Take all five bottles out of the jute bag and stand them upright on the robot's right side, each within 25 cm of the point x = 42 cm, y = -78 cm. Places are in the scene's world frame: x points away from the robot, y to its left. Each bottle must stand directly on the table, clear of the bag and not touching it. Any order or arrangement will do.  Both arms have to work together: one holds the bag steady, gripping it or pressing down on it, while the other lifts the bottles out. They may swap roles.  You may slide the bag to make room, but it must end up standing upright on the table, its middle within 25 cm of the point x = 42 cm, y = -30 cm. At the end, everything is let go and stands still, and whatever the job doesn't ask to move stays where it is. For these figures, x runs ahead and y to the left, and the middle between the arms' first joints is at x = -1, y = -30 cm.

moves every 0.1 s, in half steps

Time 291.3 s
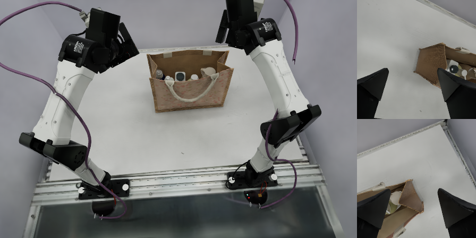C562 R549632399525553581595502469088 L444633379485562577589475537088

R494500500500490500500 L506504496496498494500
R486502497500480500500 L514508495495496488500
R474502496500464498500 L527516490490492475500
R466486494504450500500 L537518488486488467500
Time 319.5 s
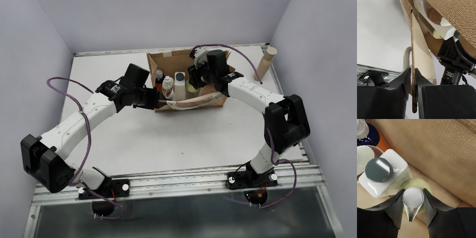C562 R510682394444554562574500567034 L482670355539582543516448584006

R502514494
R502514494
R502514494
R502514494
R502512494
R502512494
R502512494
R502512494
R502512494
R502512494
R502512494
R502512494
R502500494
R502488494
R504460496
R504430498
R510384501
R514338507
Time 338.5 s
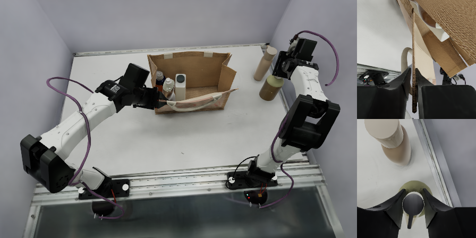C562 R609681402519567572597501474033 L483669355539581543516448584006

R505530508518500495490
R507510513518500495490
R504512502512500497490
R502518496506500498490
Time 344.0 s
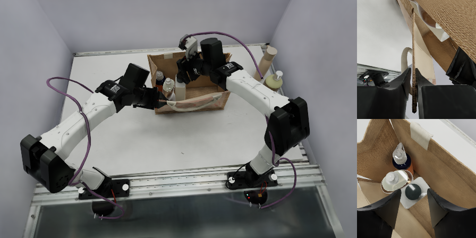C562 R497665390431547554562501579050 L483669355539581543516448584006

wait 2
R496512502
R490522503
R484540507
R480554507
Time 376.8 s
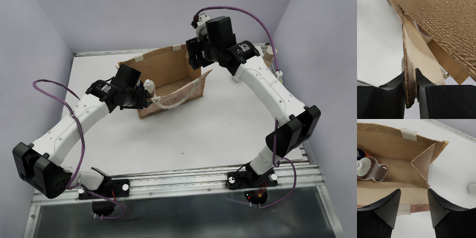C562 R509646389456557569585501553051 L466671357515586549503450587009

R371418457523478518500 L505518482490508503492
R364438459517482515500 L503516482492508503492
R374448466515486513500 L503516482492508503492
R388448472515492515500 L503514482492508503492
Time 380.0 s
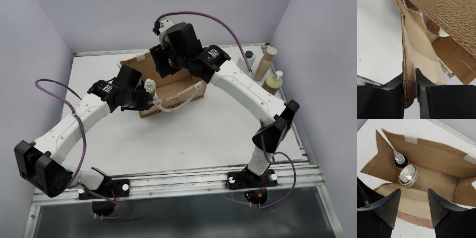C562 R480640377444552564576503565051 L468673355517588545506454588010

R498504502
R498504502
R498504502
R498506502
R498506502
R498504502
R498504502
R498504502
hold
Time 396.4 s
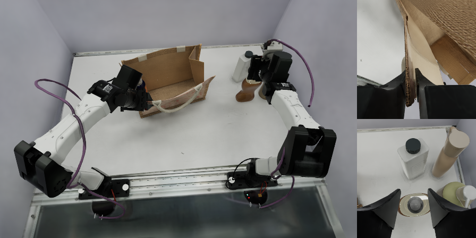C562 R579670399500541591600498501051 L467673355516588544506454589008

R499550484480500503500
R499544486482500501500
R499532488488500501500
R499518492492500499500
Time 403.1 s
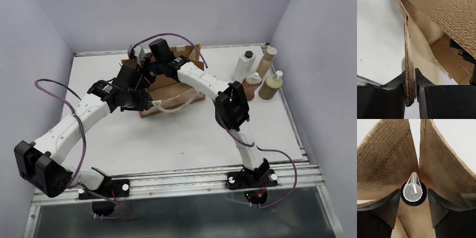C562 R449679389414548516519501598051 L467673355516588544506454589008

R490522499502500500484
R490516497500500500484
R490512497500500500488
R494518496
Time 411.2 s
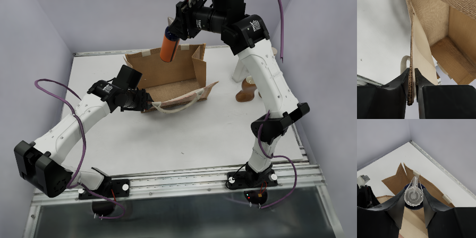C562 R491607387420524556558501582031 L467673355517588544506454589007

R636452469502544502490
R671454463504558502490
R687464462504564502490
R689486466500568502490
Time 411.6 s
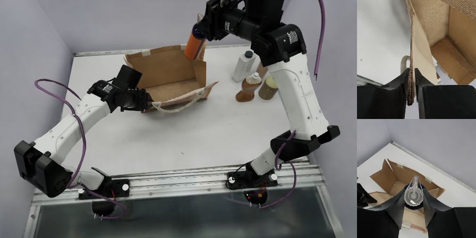C562 R515600380437521575576499565031 L467673355517588544506454589007

R684498476498568502490
R682510482494570502490
R679518484492570501490
R680520482492568501490
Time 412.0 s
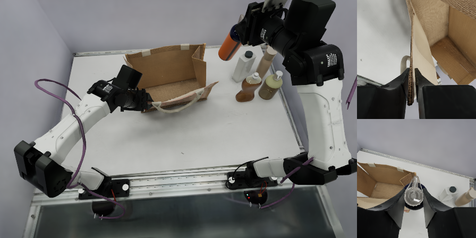C562 R544598376466519592594499535031 L467673355517588544506454589007

R680518478492568501490
R678528476490566499490
R674540473488564501490
R656586478480554501490
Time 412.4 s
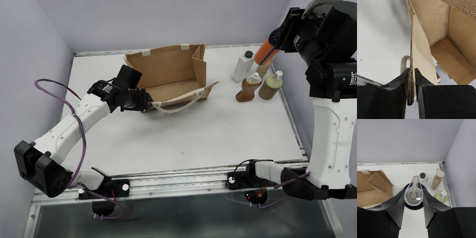C562 R573600371500520598600499500031 L467673355517588544507454589007

R637624483474546502490
R588668496468526504490
R547684509468508504490
R513680519474494504490
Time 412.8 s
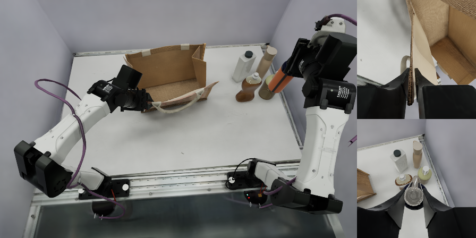C562 R588627367518539590598499481031 L467673355517588544507454589007

R499666522478488503490
R499646522488488501490
R503634522494490500490
R503628520500492498490
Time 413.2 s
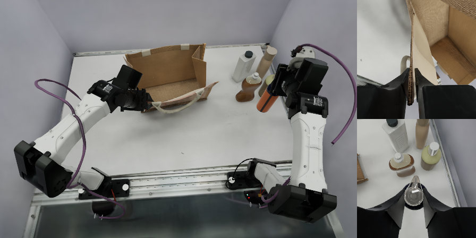C562 R588656367513552585599500485031 L467673355517588544507454589007

R503626520504494496490
R503608520508496497490
R503592522510496497490
R504554524512496497490
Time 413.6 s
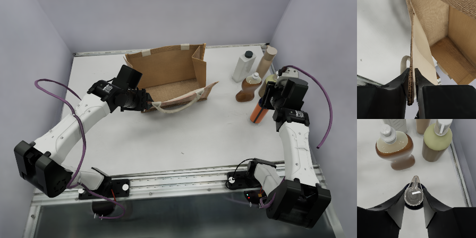C562 R587677366512554583599500486031 L467673355517588544507454589007

R504528524514496495490
R503508522512496497490
R503510514508498497490
R501508510504498498526
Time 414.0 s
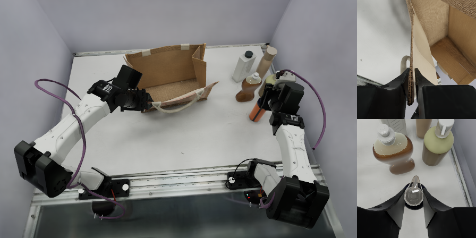C562 R588679368512549587599499487031 L467673355517588544507454589007

R500508506500498500526
R500508504498498500524
R498524496490498501500
R497534492486498503500
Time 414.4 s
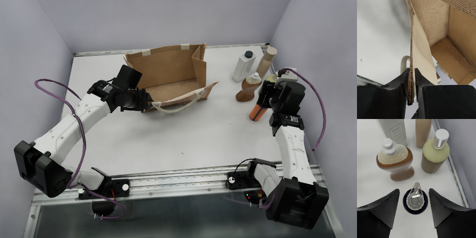C562 R588675371513542590599498486056 L467673355517588544507454589007

R495540490482498503500
R497540488482498503500
R497538488484498503500
R497528488488498503500
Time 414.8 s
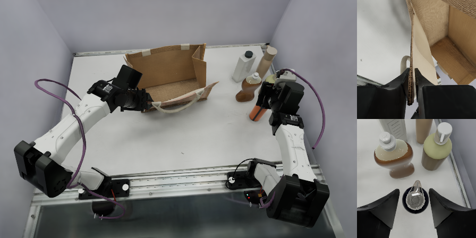C562 R588678370512545588599498487056 L467673355517588544507454589007

R497518492492498503500
R498512494
R500506496
hold
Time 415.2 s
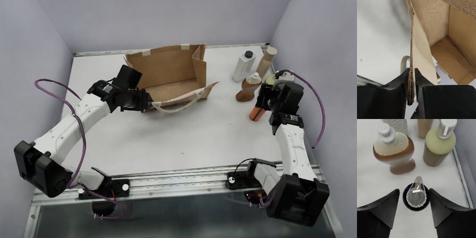C562 R588680369511549587599499488056 L467673355517588544507454589007

hold
hold
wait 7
R500482500 L500498504500500500514
R500468498 L499496508
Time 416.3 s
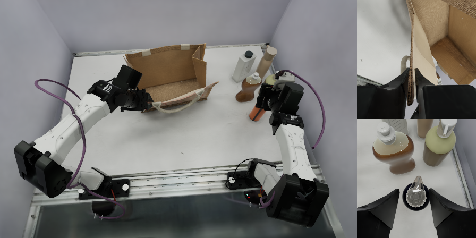C562 R588681369511550586599499488056 L467673355516588544508455589013

R499436492 L499492516500500500519
R499402488 L500482526502496498508
R497378480 L502464534504496494525
R496378468 L501458540507494492520
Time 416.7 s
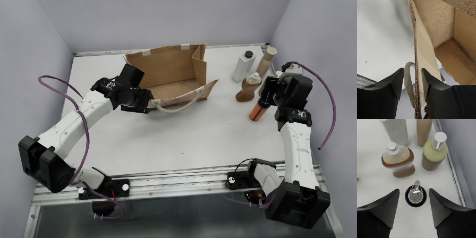C562 R588666368511546588599499488056 L467675356514590541511458590038

R492408463 L494432524507494492519
R493436461492500501500 L490410503507494490506
R492472471490500501500 L476400470509496491500
R493494480490500501500 L462404445509494491500
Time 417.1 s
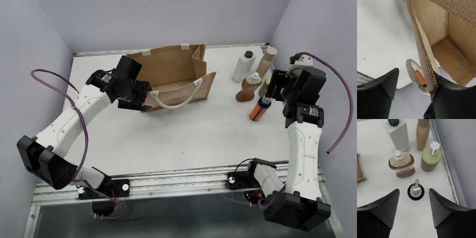C562 R587656364512547588599499487056 L466668356514590541512457590050

R497498488494500500500 L449426426507494490500
R499494492 L443436422507494490500
R498488496 L452456435505494490500
R500488498 L461474447501496492500
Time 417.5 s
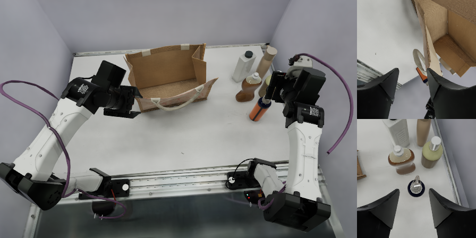C562 R587657363511549586599500487056 L457660344514589544511455589050

R500486498 L480484469501496492500
R500488500 L493484487503496492500
R500492500 L500482498505496490500
L504478504507496488500
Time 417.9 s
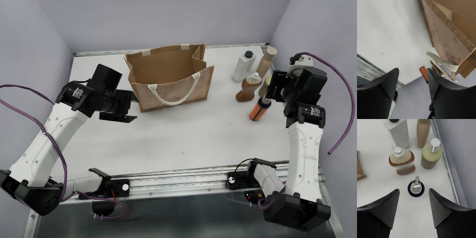C562 R587655363511548587599499488056 L455661341513590541511457590050

L504476504507496488500
L504476504507494488500
L504478506507494490500
L504480506507494492500
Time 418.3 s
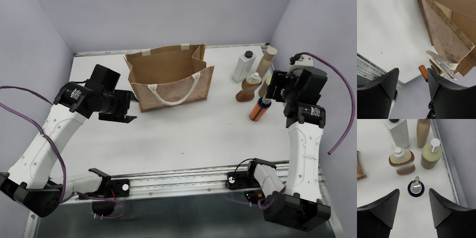C562 R587655363511548587599499488056 L455660341515590542510456589050

L503484508504496494500
L503488510504496496500
L503490510
L503490508
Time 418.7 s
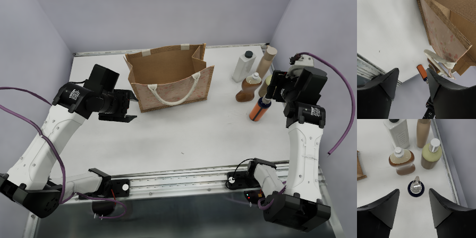C562 R587655363511548587599499488056 L455659341516589543508455589050

L502492506
L502496504
hold
hold
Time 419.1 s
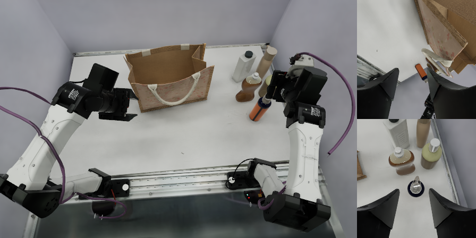C562 R587655363511548587599499488056 L456658342516588544507454589050

hold
hold
hold
hold
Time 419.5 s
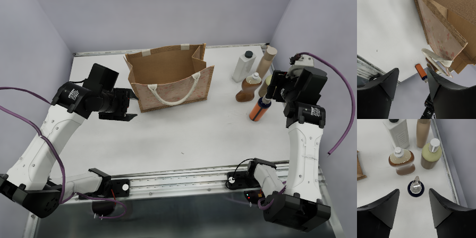C562 R587655363511548587599499488056 L456658342516588544507454589050

hold
hold
hold
hold
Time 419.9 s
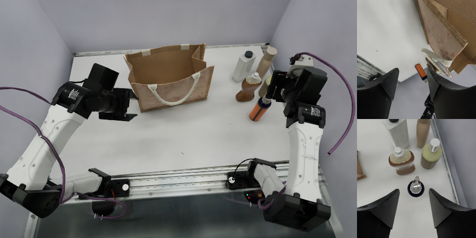C562 R587655363511548587599499488056 L456658342516588544507454589050

hold
hold
hold
hold
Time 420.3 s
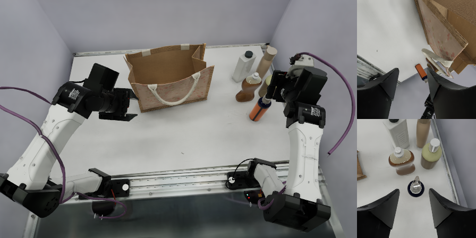C562 R587655363511548587599499488056 L456658342516588544507454589050

done
